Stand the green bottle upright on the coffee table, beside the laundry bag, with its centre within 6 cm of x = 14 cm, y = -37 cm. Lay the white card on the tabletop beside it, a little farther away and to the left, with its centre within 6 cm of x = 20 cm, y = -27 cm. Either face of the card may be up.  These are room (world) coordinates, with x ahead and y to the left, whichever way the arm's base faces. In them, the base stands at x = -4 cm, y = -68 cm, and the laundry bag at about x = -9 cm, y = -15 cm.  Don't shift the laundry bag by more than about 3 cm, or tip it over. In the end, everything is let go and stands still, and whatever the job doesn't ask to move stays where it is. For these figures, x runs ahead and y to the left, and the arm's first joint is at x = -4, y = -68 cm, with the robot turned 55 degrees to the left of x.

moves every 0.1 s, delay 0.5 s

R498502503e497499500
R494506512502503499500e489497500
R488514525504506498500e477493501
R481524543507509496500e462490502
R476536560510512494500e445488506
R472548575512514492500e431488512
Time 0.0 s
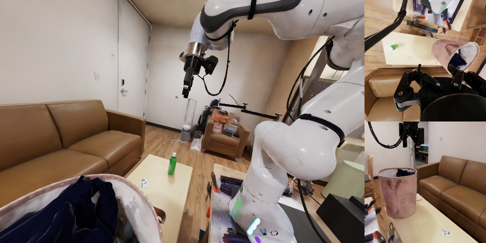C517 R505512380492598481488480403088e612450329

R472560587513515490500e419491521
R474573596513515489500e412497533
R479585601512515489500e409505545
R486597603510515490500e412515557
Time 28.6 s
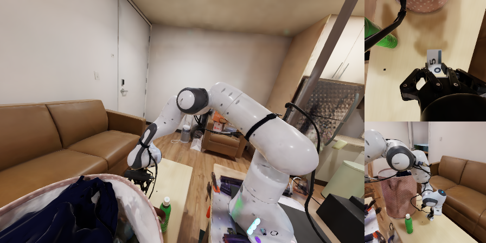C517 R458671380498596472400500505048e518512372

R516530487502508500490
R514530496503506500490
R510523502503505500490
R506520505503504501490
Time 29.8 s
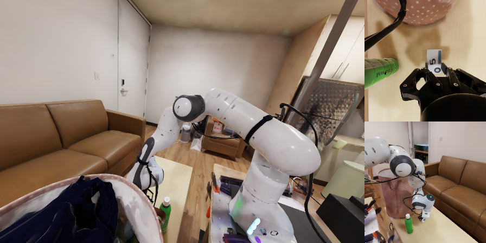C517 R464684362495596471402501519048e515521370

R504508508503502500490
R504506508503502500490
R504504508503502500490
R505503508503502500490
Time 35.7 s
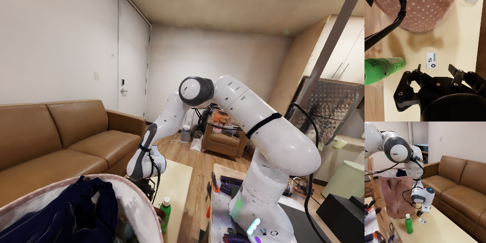C517 R465667363495596473402501522088e518504368

hold
hold
hold
hold
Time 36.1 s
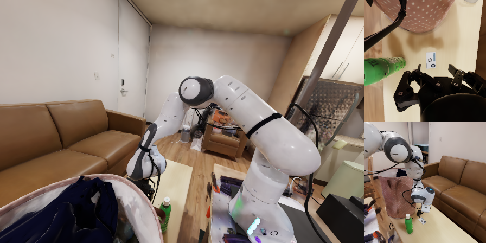C517 R465667363494596473402501522088e518504368

done
